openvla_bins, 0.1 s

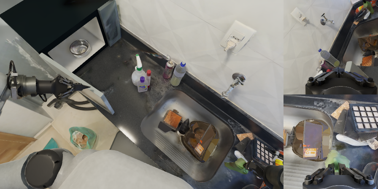R 459 317 695, 9 25 96, 83 52 -21, 11. L -214 -30 629, 87 -2 50, -15 94 30, 0. Camera 935, 0 -37 -93

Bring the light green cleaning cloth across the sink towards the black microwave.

128 123 130 127 127 121 0 128 128 128 128 128 128 0
